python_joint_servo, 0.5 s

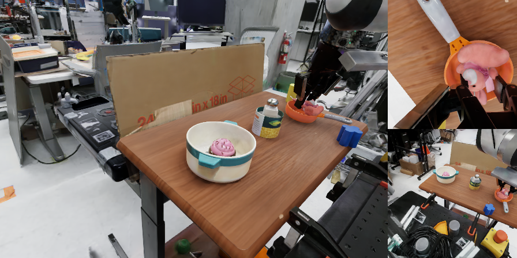R joints -13 23 -6 -133 11 168 -13, 539 -186 45, 20 -5 -98, 26 97 0, 36. Camera 268 428 264, 68 -55 -48, -60 -79 6
arm.servo_j([-0.220, 0.404, -0.097, -2.329, 0.188, 2.937, -0.220])
arm.gripper.move(0.036)

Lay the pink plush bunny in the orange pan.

arm.servo_j([-0.224, 0.445, -0.090, -2.296, 0.194, 2.959, -0.224])
arm.gripper.move(0.052)
